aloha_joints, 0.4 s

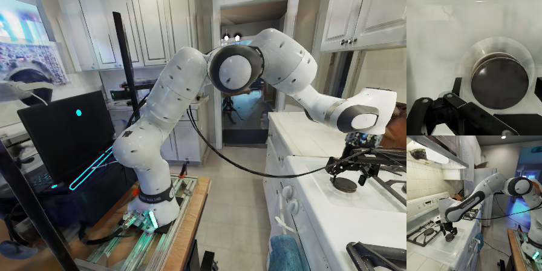R joints 8 39 9 -87 -7 126 -72, 681 181 -11, 0 0 -100, -100 -4 0, 86. Camera 314 -424 431, -25 89 -39, 97 25 -7
[0.137, 0.689, 0.152, -1.523, -0.125, 2.200, -1.264, 0.99]

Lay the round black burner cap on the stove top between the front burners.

[0.137, 0.691, 0.152, -1.523, -0.125, 2.200, -1.264, 0.54]
